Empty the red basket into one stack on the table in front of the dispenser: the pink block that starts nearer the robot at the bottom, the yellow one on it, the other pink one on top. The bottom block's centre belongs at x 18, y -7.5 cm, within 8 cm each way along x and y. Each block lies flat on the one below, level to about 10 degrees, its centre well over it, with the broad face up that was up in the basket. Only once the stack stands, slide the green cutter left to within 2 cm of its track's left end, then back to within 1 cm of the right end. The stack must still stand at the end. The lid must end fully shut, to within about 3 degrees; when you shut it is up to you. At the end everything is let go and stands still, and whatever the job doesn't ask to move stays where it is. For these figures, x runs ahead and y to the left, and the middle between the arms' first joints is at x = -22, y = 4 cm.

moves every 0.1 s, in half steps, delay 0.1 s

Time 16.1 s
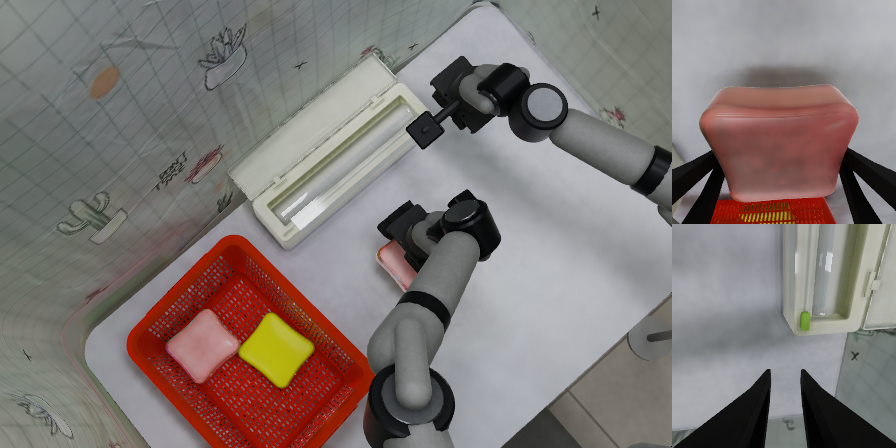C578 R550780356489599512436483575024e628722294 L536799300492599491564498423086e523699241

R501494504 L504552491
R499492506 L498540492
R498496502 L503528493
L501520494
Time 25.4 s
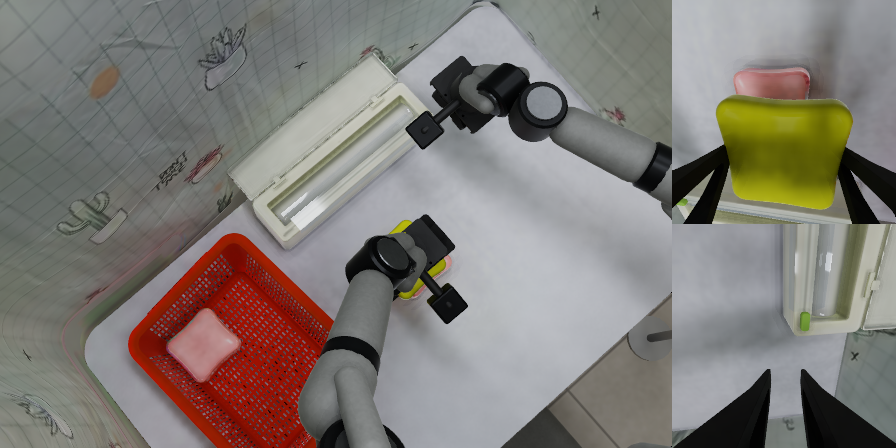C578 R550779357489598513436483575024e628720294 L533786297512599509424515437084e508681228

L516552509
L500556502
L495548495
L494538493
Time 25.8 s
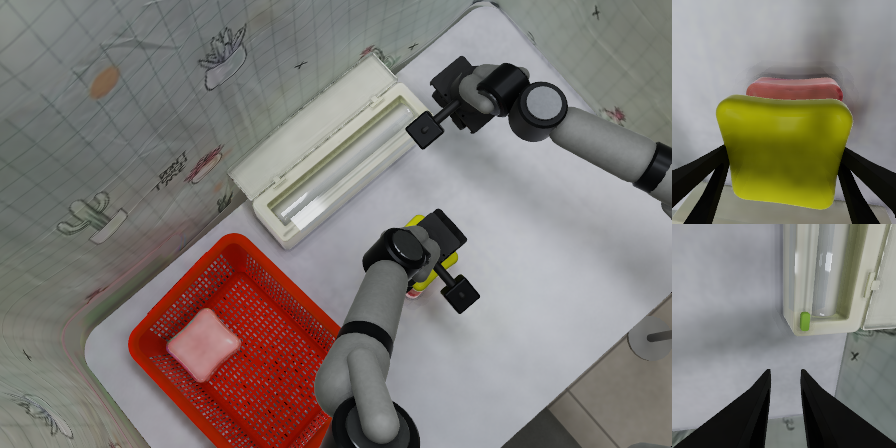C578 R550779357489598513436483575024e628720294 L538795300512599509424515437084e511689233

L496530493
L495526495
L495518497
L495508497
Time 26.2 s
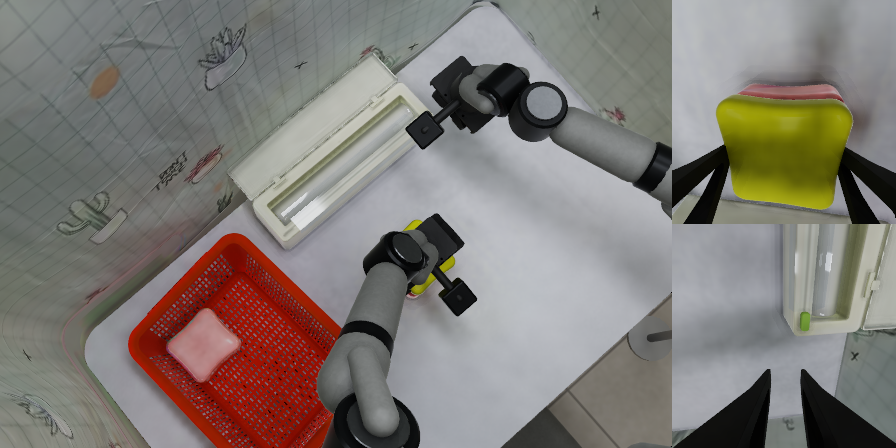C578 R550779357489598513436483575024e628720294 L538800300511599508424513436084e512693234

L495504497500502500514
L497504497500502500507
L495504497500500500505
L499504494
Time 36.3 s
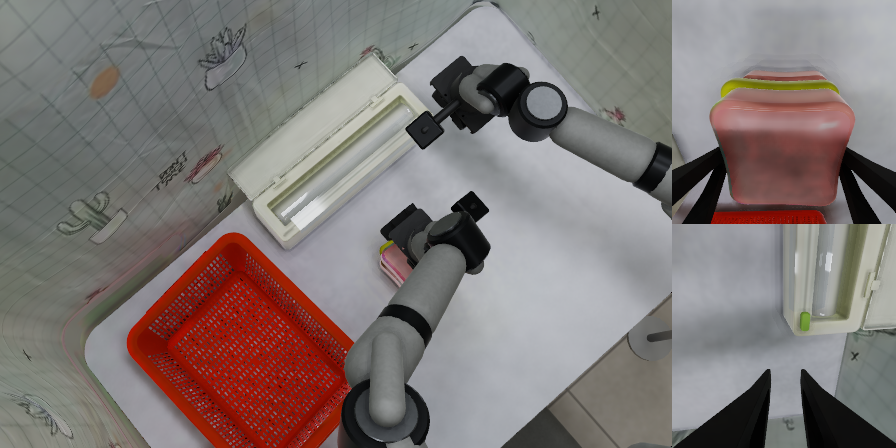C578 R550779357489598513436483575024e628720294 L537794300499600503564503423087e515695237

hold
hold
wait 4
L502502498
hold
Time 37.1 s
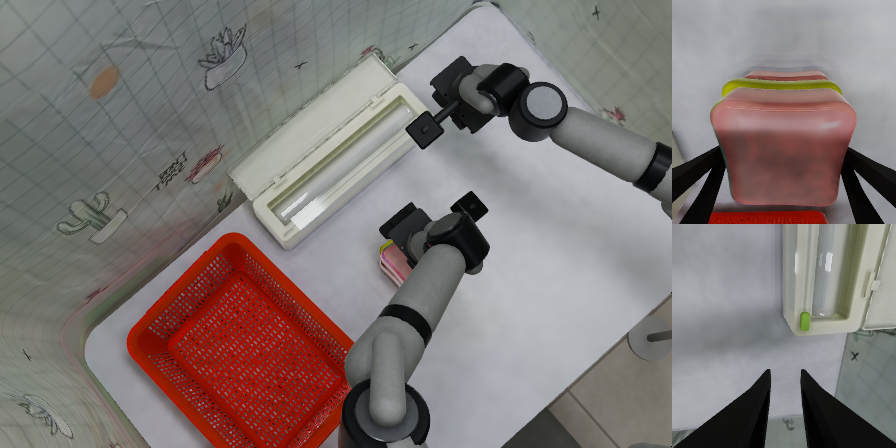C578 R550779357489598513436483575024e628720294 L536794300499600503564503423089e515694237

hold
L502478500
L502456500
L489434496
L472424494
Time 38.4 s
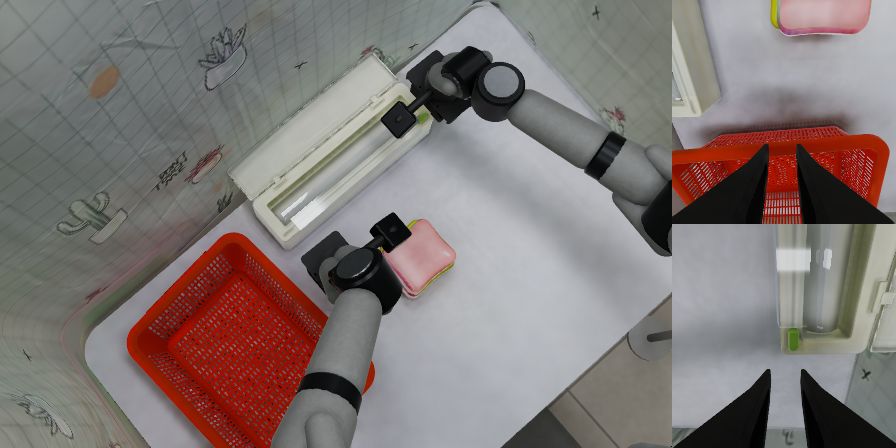C578 R543787360500600502437499577024e610719297 L503772284500600502563502422012e501671215

R489530496 L405486425
R500534500e484496500 L410486430498498498500
R500524500e486492501 L430488442
R491510496 L442490452
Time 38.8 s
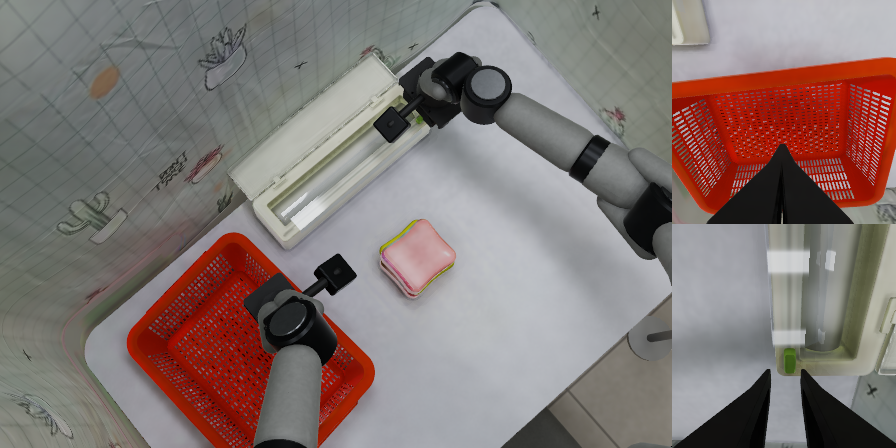C578 R543793360501600500437501578024e605720296 L485770270501600500563500422000e497666202

R485504499 L458492468
R489506498 L470494478
R493506497 L483496489
R494504499 L495496497
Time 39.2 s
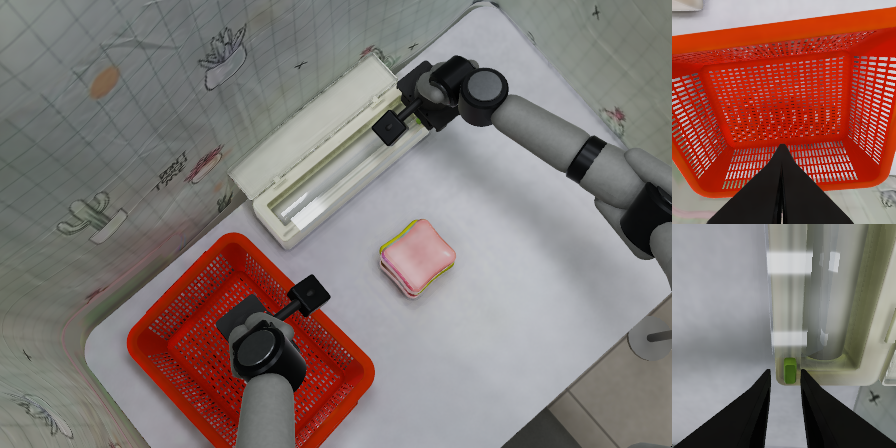C578 R542794359501600500436501577024e604719296 L477770264501600500563500422000e496665197

R494502499 L496496499
R494502499 L496496501
R494500499 L498498498
R494500499
hold
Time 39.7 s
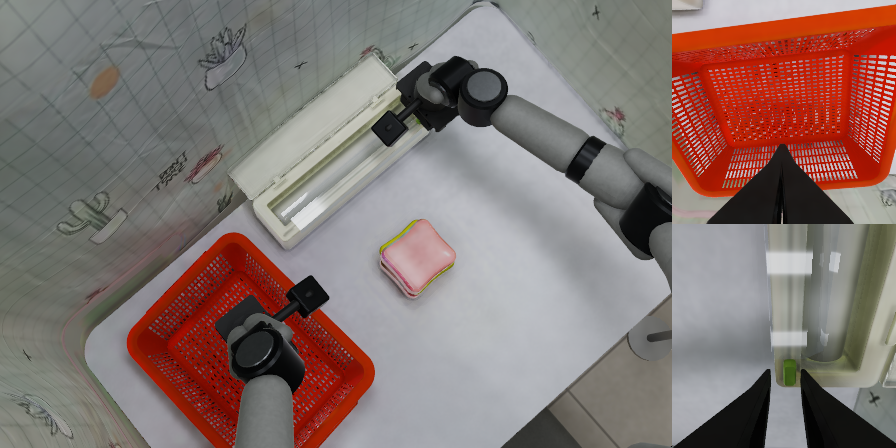C578 R541794359501600500436500577024e604720296 L477769264501600500563500422000e496665196

hold
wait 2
R498502500
R494502501
R496502501
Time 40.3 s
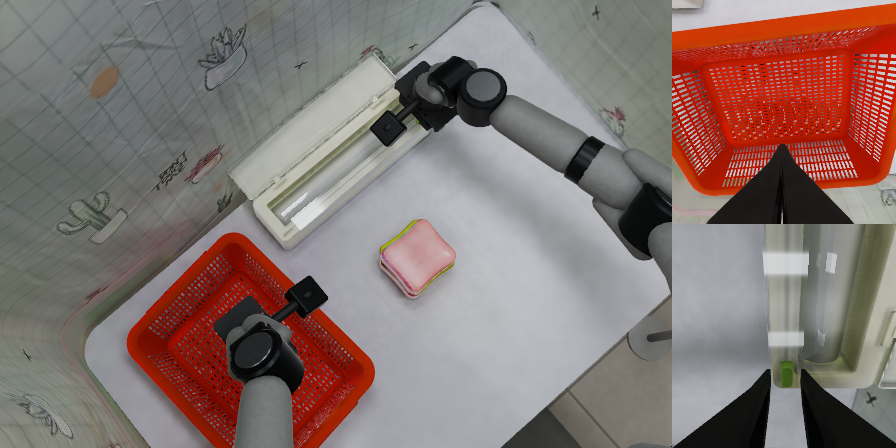C578 R541794359500600500436500577024e603720296 L477769263501600500563500423000e496665196

hold
hold
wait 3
R498496500500498500500
R498496502
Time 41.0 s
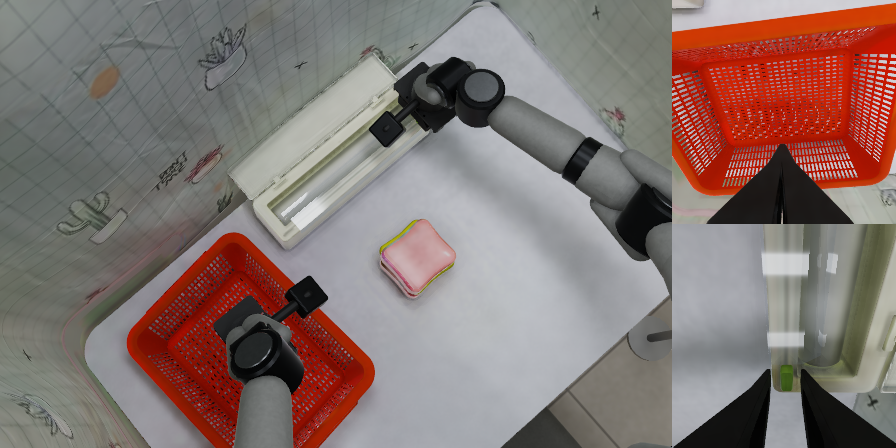C578 R540795359500600500436500577024e602720296 L477769263501600500563500423000e496665196

R500496502
hold
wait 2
R500500498500500498495
R500500498500500498495
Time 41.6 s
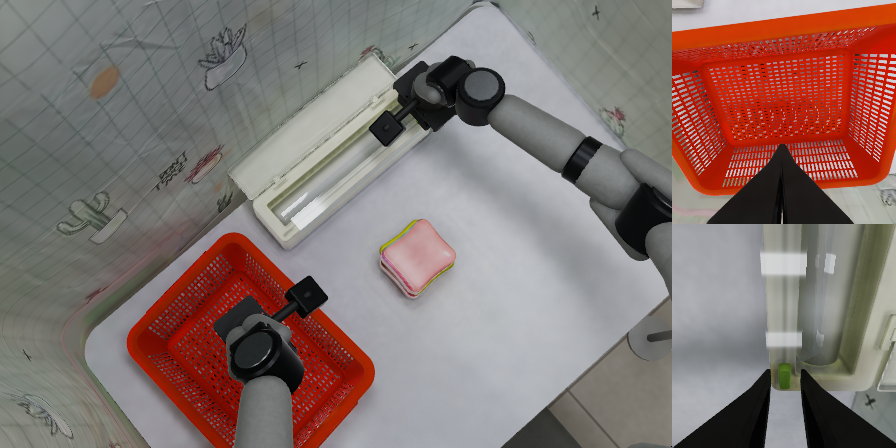C578 R540795359500600500436500576023e602720296 L477769263501600500563500423000e496665196

R500500500500500500490
R500502498500500500491
R502502498500500500492
R502502498498500500495
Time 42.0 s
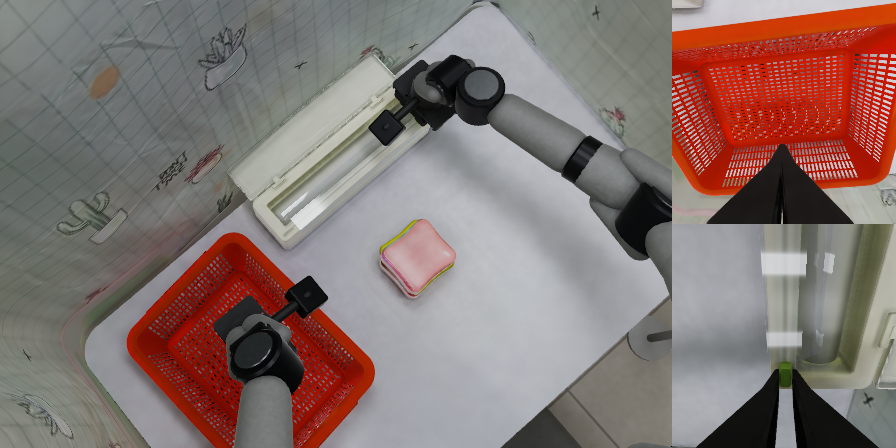C578 R540794360500600500435500576010e602719296 L477769263501600500563500423000e496665196

R500500498500500500495
R500502500500500500495
R500500500500500500495
R500500498500500500505
hold
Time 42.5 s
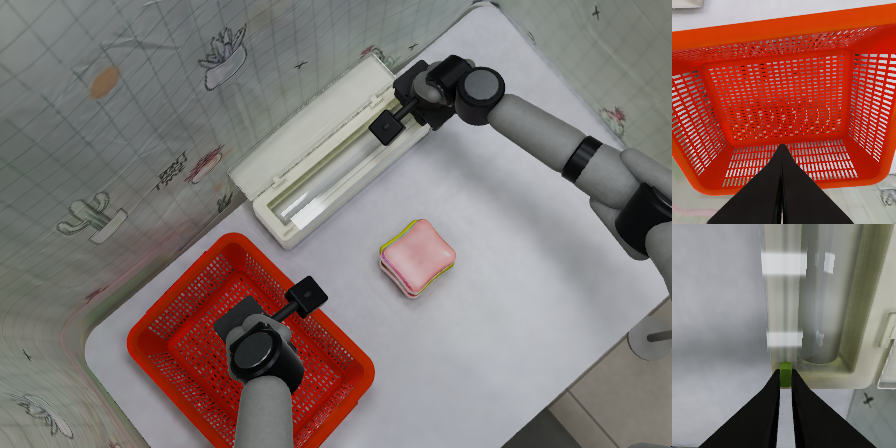C578 R540794360500600500435500576009e602719296 L477769263501600500563500423000e496665196

hold
hold
R499506496
R500512492
R484512475
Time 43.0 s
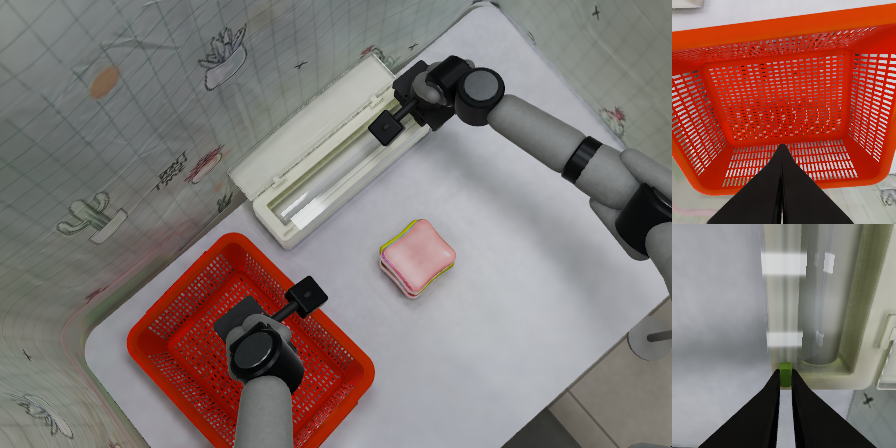C578 R540794359500600501436500576009e602720296 L477769263501600500563500423000e496665196

R467512462
R455512453
R447512446
R442512441
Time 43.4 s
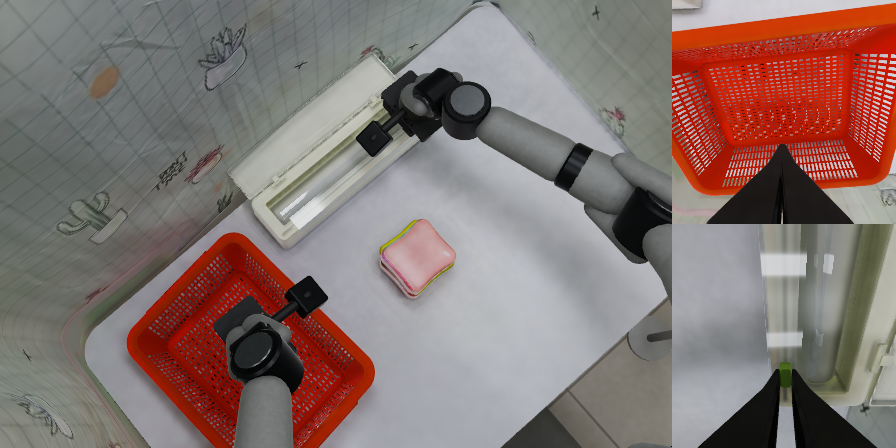C578 R534794354500600502436499577010e601720295 L477769263501600500563500423000e496665196

R442512441e467500491
R442512441e463498492
R442508441
R445510445
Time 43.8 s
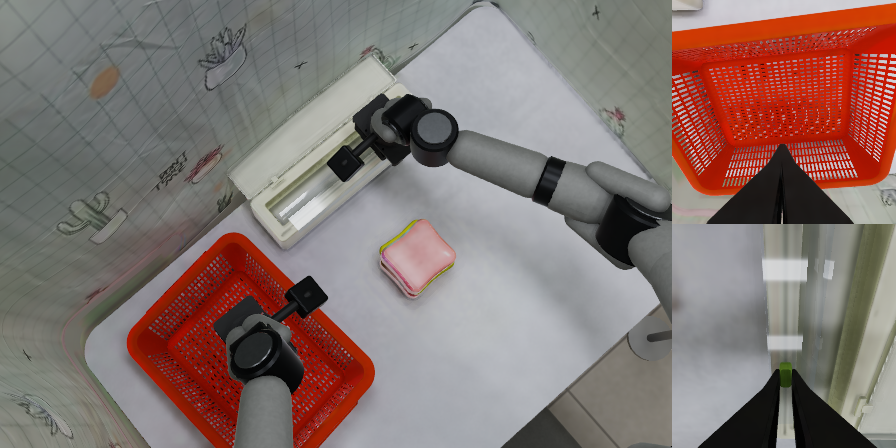C578 R521794344500600502436498577010e594721293 L477769263501600500563500423000e496665196

R445510445
R445510445
R446510444
R447510446
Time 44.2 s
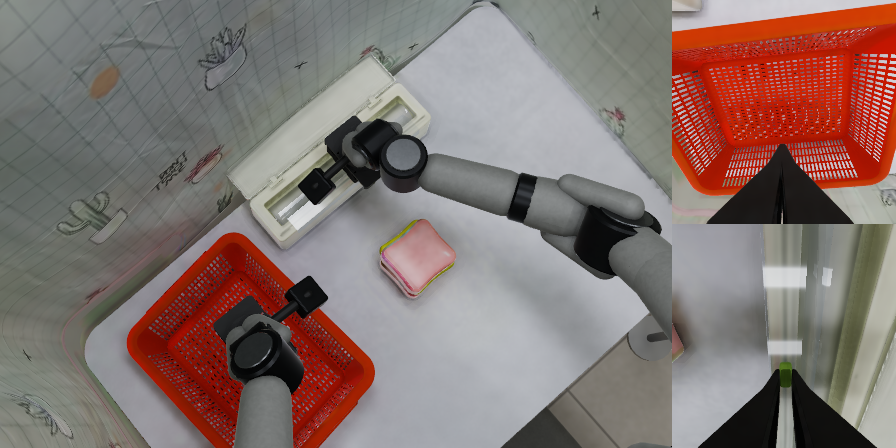C578 R511794336499600502436498577010e588722291 L477769263501600500563500423000e496665196

R447510446
R447510446
R448510444
R448510444e447488473
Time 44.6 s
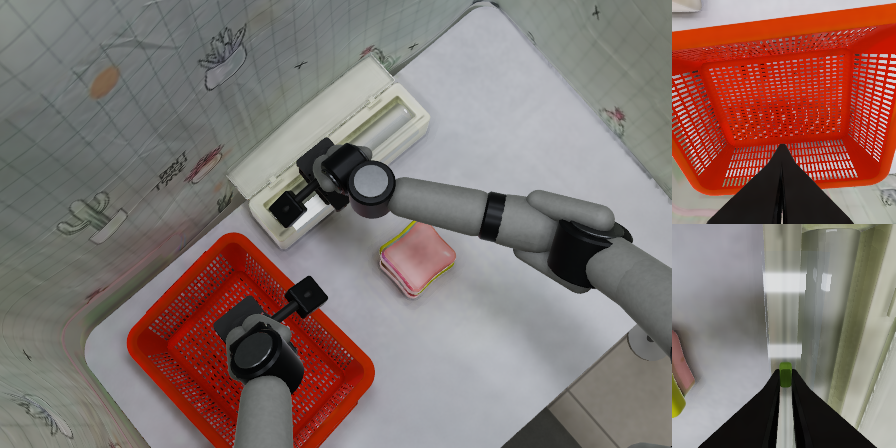C578 R499794326499600502436498577010e578721286 L477769263501600500563500423000e496665196

R448510444e444486470
R448510442
R448510444
R461510453
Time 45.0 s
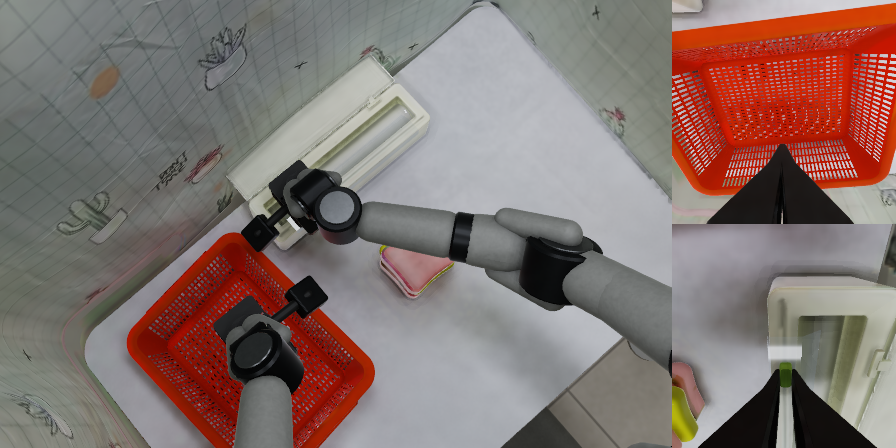C578 R490794318500600502436498577010e570719282 L477769263501600500563500423000e496665196

R473510463
R489510478
R500512490
R505512497
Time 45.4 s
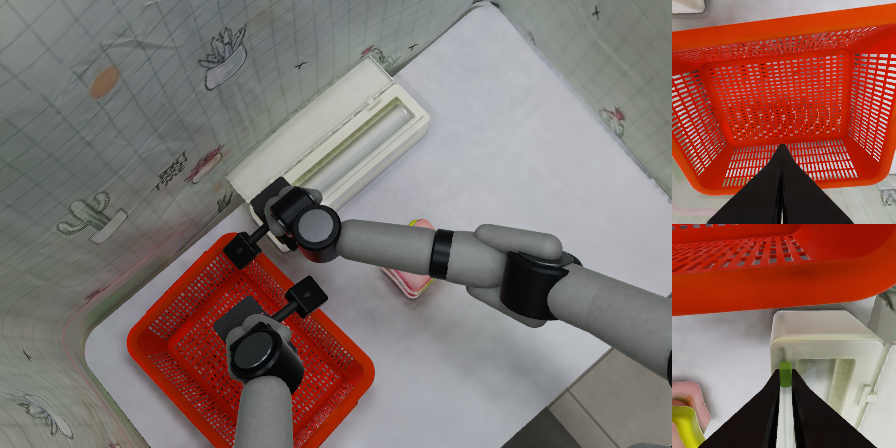C578 R485794312500600502435498576010e564718278 L477769263501600500563500423000e496665196

R505512497
R505512497
R505512497
R508510498
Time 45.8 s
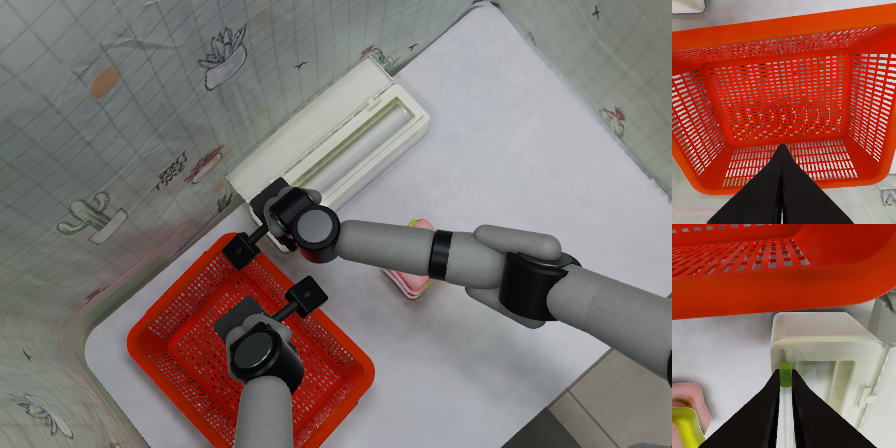C578 R484794312500600501435499576010e563718277 L477769263501600500563500423000e496665196

R508510498
R506510499
R506508499
R505508497
R506510499
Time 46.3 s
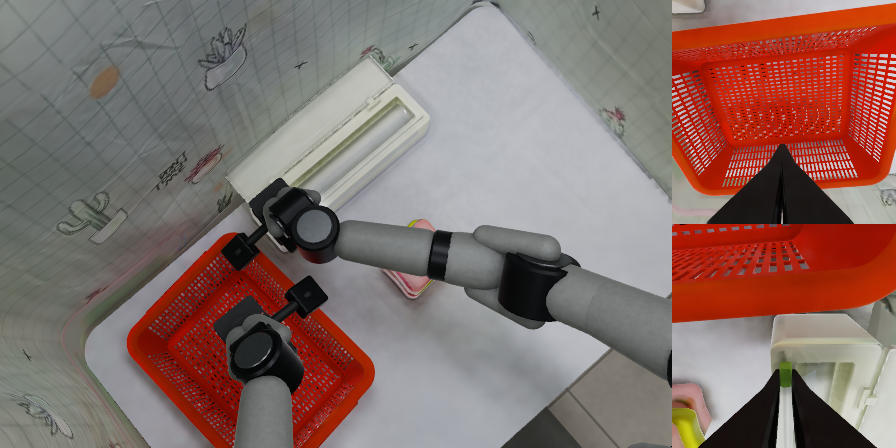C578 R484794312499600501435499576010e564718278 L477769263501600500563500423000e496665196

R506508499
R518510508
R533510519
R549510534
R557510545
R565510551
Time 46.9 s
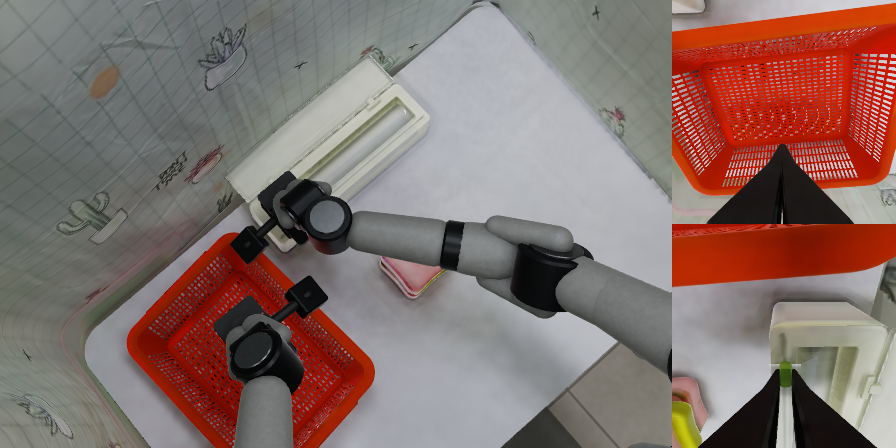C578 R488794315498600500435498576010e569719281 L477769263501600500563500423000e496665196

R567510553
R567510553
R567510551
R567510551
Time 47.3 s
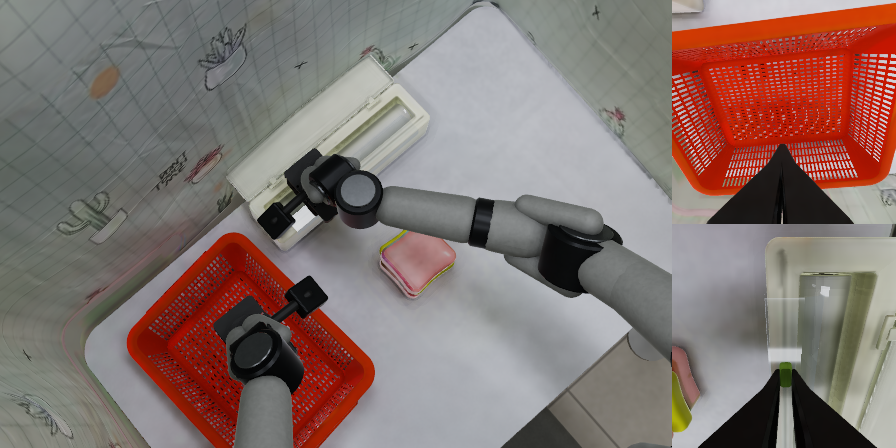C578 R498794324497600500435498576010e578720287 L477769263501600500563500423000e496665196

R566510549
R566510549
R567510551
R566510549
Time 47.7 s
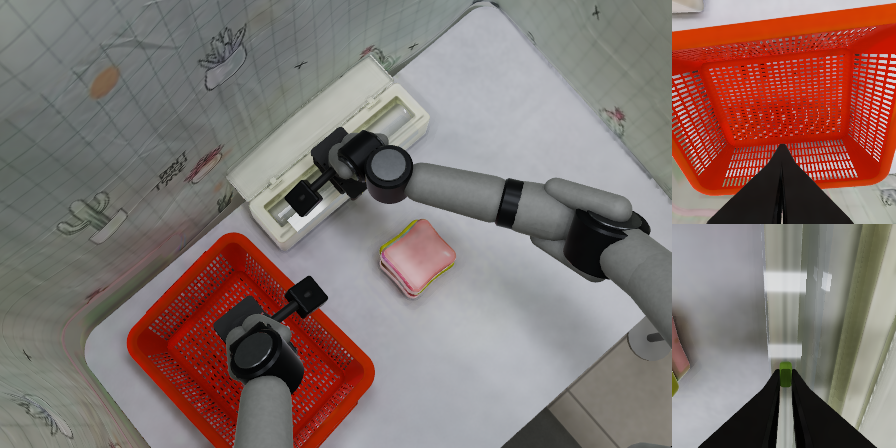C578 R508794333498600501435498576010e586720291 L477769263501600500563500423000e496665196

R566510547
R565510545
R563510543e532488513
R563510543e529488512
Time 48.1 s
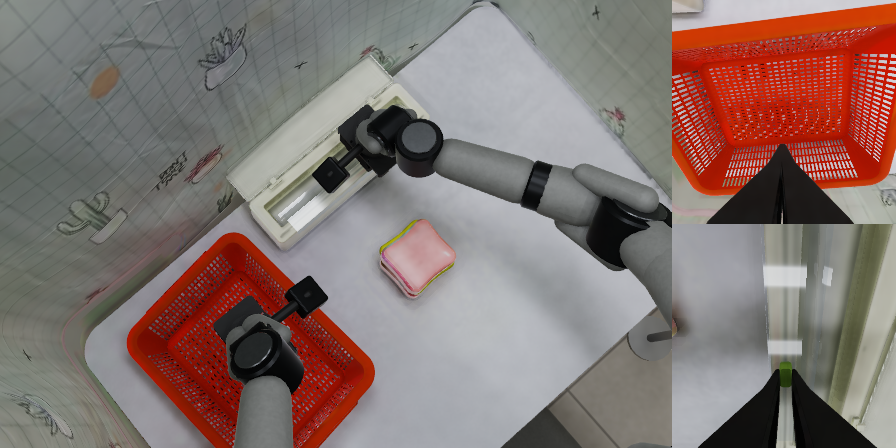C578 R519794342498600501435498576010e593719294 L477769263501600500563500423000e496665196

R565510545
R568510546
R570510546
R567510544
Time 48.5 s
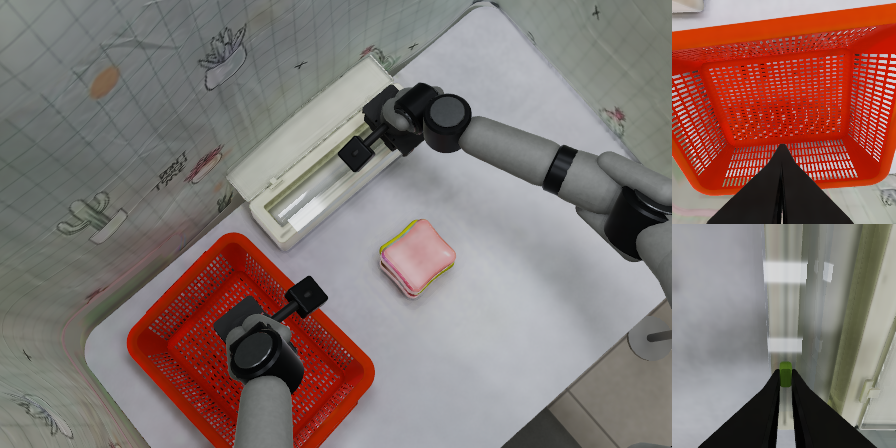C578 R529794350498600501435498576010e598717296 L477769263501600500563500423000e496665196

R565510543
R553510533
R543510525
R527510512
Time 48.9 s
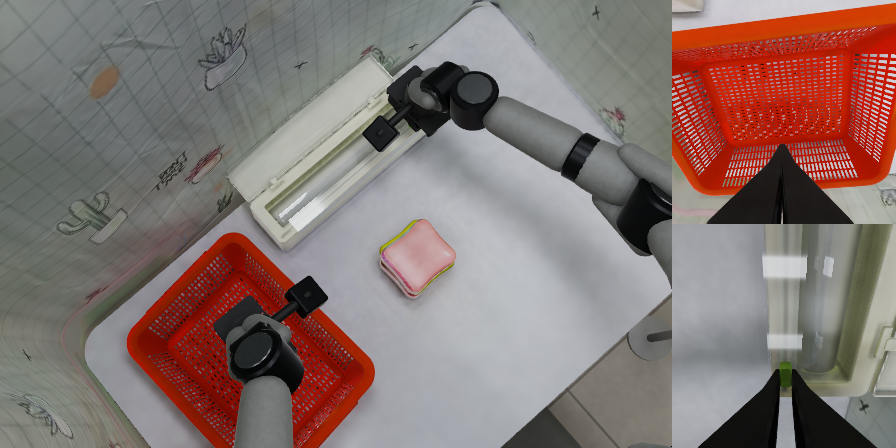C578 R538794358498600501435498576010e601716297 L477769263501600500563500423000e496665196

R517510502
R512510497
R512510497
R512510497
R510510498
R510510498
R510510498
R510510498
R510510498
R510510498
R510510498
R510510498
R510510498
R510510498
R508506500499500496515
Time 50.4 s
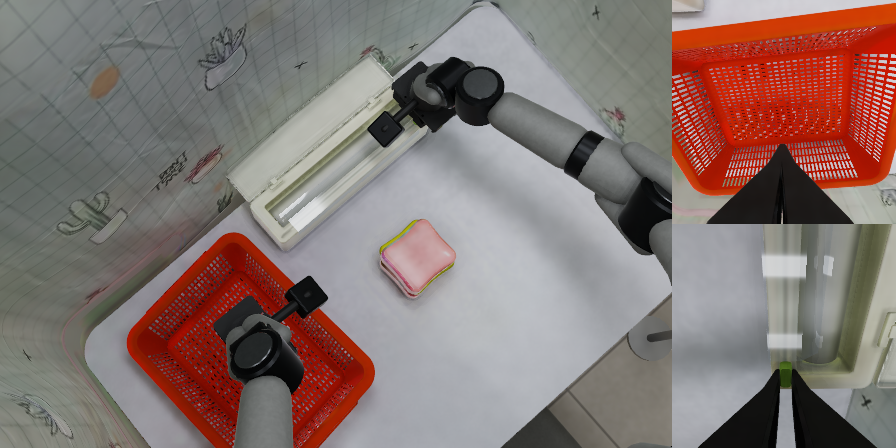C578 R539794359498600501435498576010e602715297 L477769263501600500563500423000e496665196

R505502503499500496515
R499478504500500498510
R495452503
R487446505497508507540
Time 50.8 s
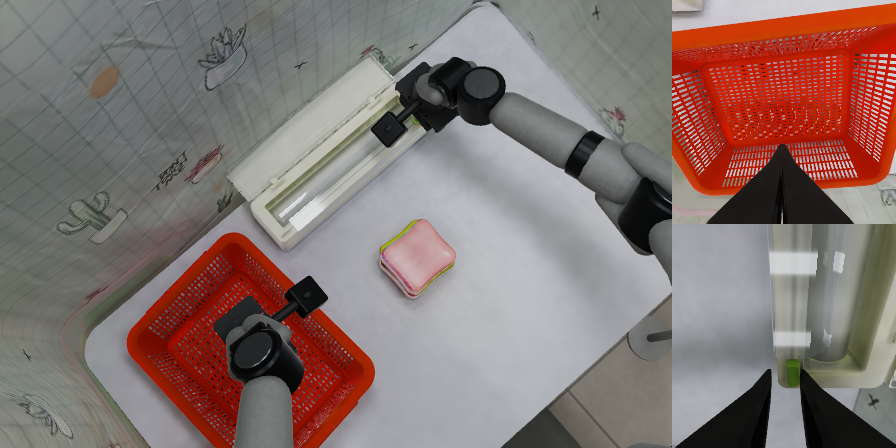C578 R542795359501600499436501577023e602715297 L477769263501600500563500423000e496665196

R479442515497516515540
R470452521496528526540
R468460524493536532533
R468474524489542535521
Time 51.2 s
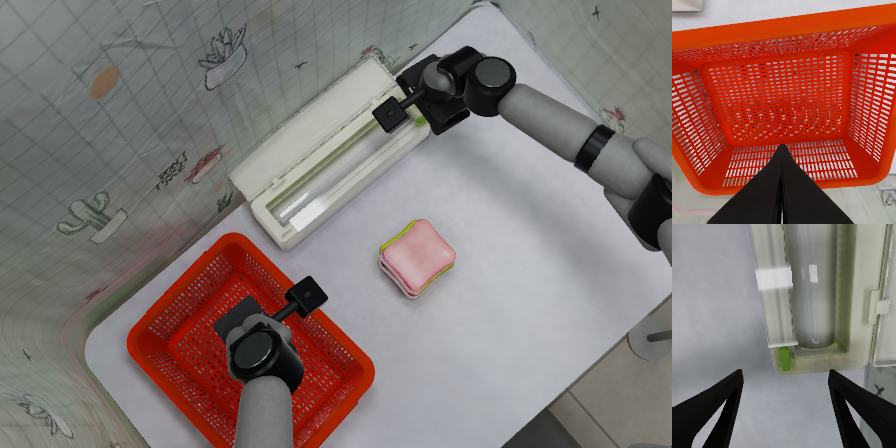C578 R541790360491599494448500586076e604715297 L477769263501600500563500423000e496665196

R469484519486544536507
R466482520486546538500 L507504521502500502500
R462482521486546538500 L514508544505498503500
R464484520486546538500 L526512578510500506500
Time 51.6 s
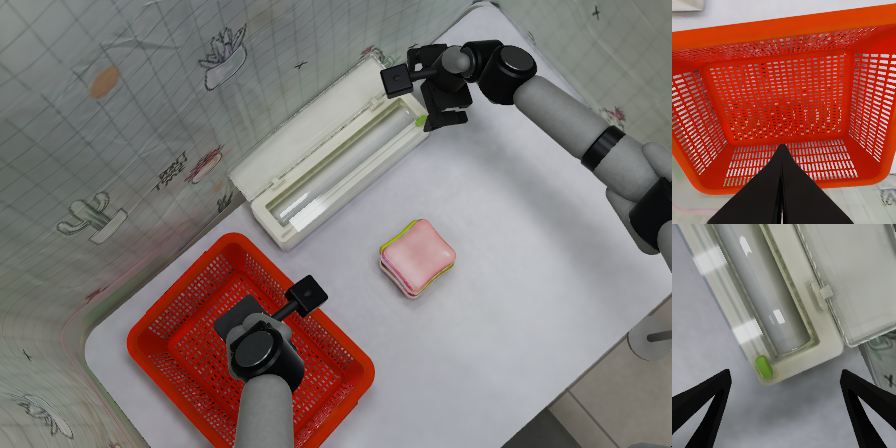C578 R539790364466594491480502598090e606719297 L477769265500600501564501423000e496665198

R459480519488544538500 L536518596512500508500
R461478519488544538500 L539522602512500510500
R461478519488546540500 L542522603512500510500
R464480520486546538500 L541522601512500510500
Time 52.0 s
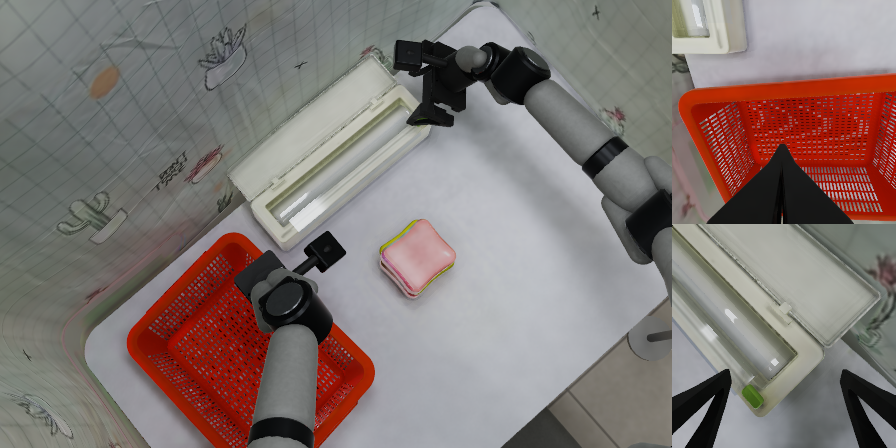C578 R535791367442581498512511599090e607727294 L482772283493599508564510424000e497671209

R466484520486544538500 L540522604512500510500
R463482519489538533500 L538522598512500510500
R465482516491534531500 L535520593512500510500
R465478516494528526500 L529526573510500506500
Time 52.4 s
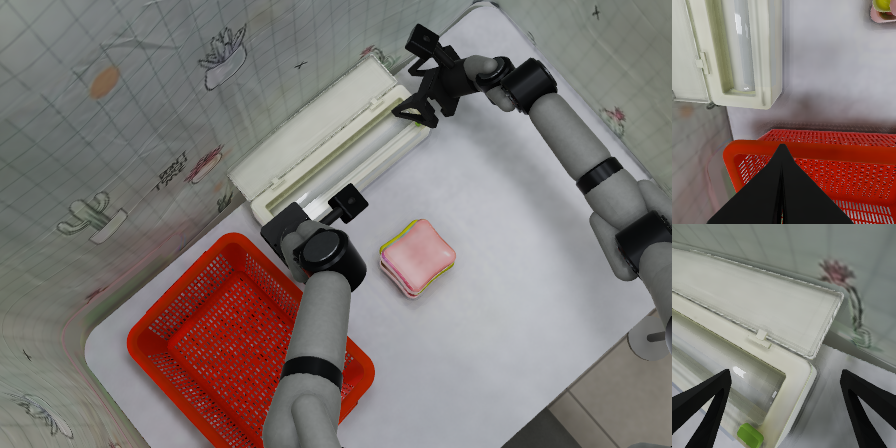C578 R531792370426566512539528588090e606737289 L490776305487598517564521426000e503681223

R471478517495524522500 L519530557507500505500
R473478516496520519500 L511538541
R475480518496518517500 L506540534
R475484518497516515500 L506544527
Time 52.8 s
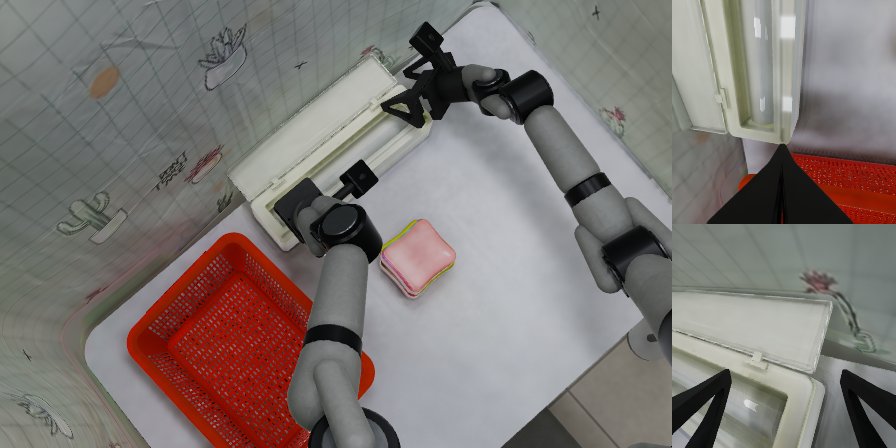C578 R528793372422559519547536580090e603741286 L491781312484597519564525427000e507688230

R475486518497516515500 L510546524
R472494521499516515500 L510542518
R470504521499514515500 L509536512
R469504519500508510500 L512520508
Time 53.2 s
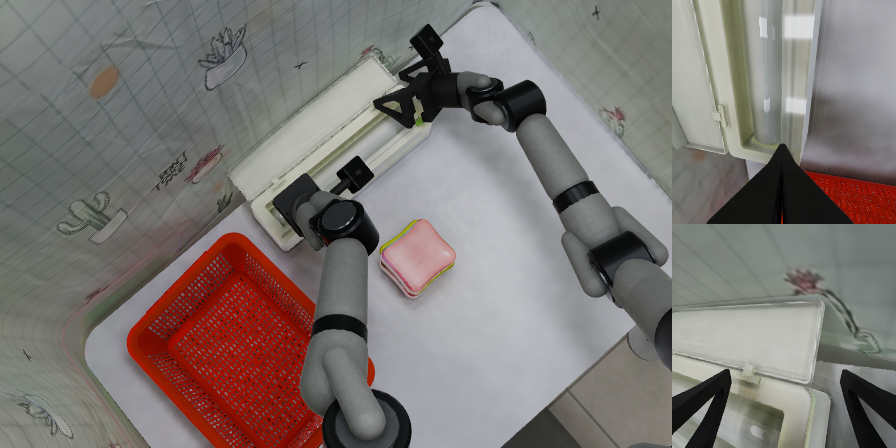C578 R526798373420554526552543574089e598741285 L490789317483596520563527427000e511694234

R470494521503502505500 L513508503
R476490510 L511502502
R482490500 L509502502
R485488499 L508502500
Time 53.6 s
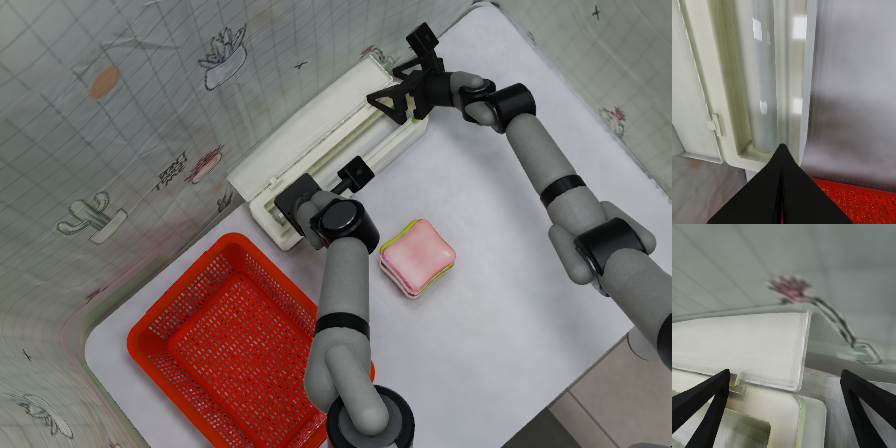C578 R523799377419551529553543573090e592735288 L490791317483596520563526427000e512696235

R487488499 L508502500
R485488499 L506502501
R487490499 L504502501
R488488501 L504502501
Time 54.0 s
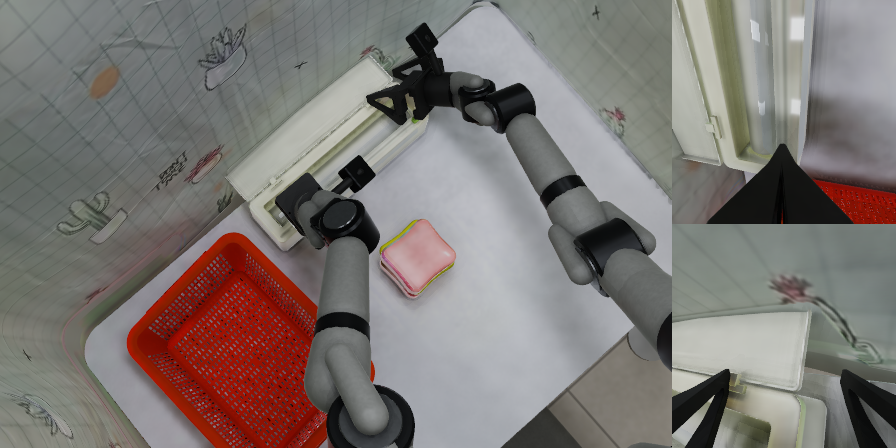C578 R523799376419551528553544573090e592735288 L491791317484597520563526427000e512696235

R490490502
R495492503
R497492503
R499492504
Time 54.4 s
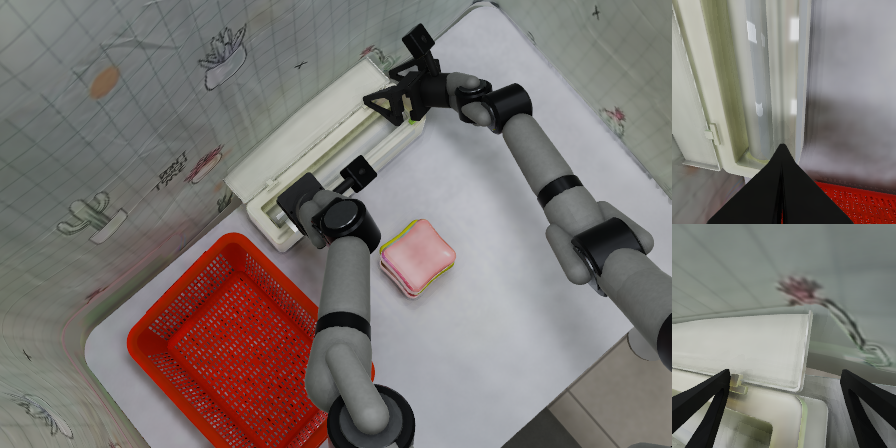C578 R522799376419551528553544573090e591735288 L491791317484597520563525427000e512696235

R500496502
R500496502
R501496504
hold
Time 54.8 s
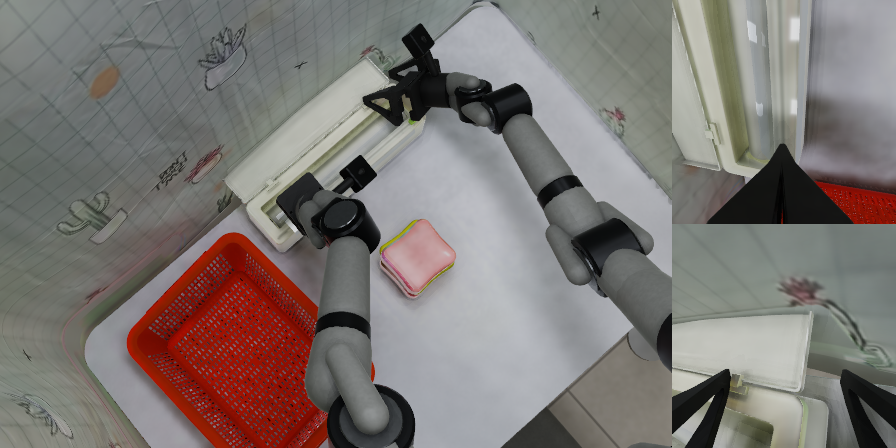C578 R522799376419551528553544573090e591735288 L491791317484597520563525427000e512696235

hold
hold
hold
hold
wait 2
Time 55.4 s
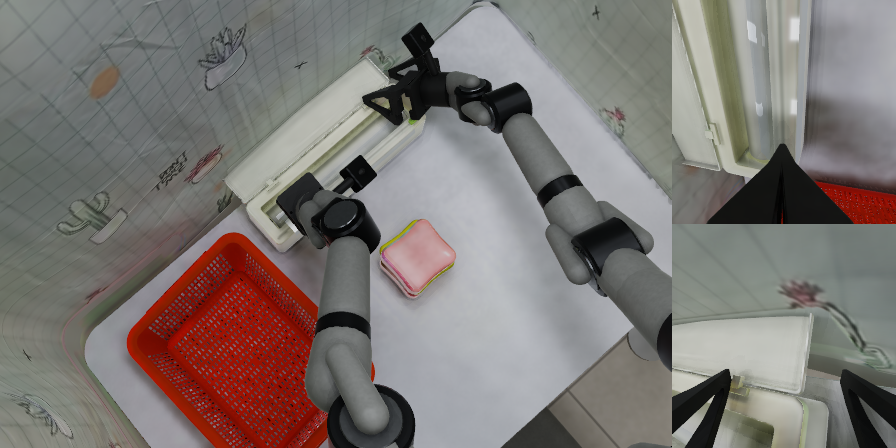C578 R522798376419551528553544573090e591735288 L491791317484597520563525427000e512696235

hold
R496494499502498498500 L502508498
R490488500503496495500 L503518495
R485486495505494493500 L502524498
R480488492505494493500 L498522500
R480496492503496495500 L498520502
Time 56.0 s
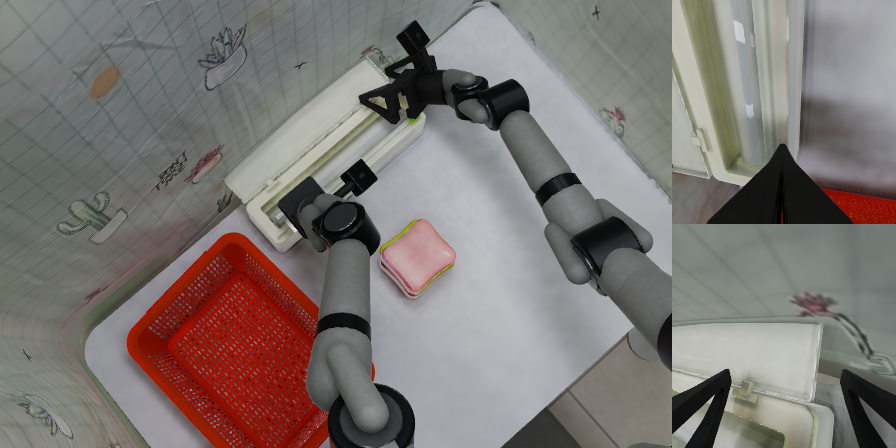C578 R519796376419552527552542575090e591734288 L492794316485597519563524427000e512698236

R483506489501496496500 L501518504
R478506486501496496500 L502516500
R475500489503496497500 L505516497
R482484492502496500500 L505516495
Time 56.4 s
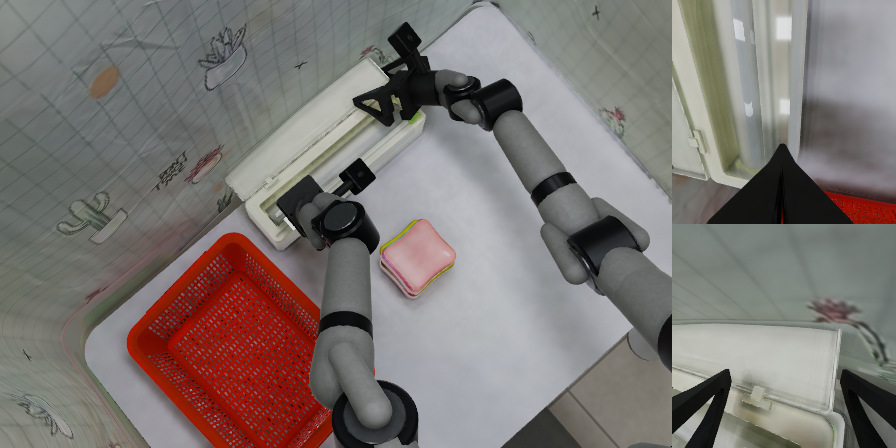C578 R516796374420554526551540576090e590734288 L491795318484597520563525427000e513699236

R490468494501496504500 L505516495
R495456495500492508500 L505516495
R498460492500490508500 L505516495
R500460490496488509500 L505516495
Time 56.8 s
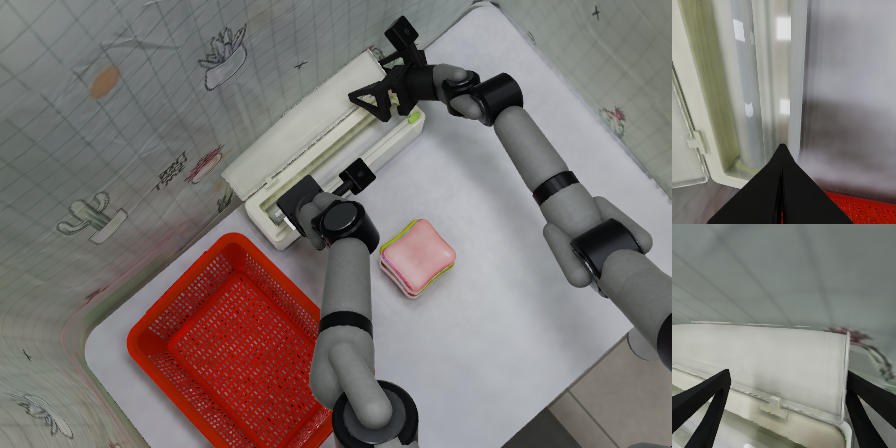C578 R515789375418551524548541577090e592735288 L491795318484597520563525427000e513699236

R499460486494486510500 L505516495
R502460483490488508500 L505516495
R502454483489488507500 L505516495
R505462478487492505500 L506516492
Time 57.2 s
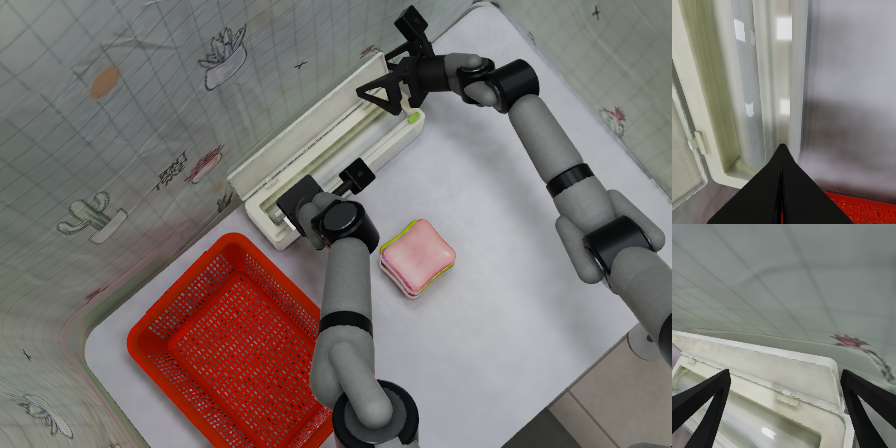C578 R518782373414548515541548577090e596735289 L491795318484597520563525427000e514699236

R507470476484494502500 L506516492
R511486469487498497500 L503514493
R514502460490500494500 L505514495
R513516458496502491500 L505514493
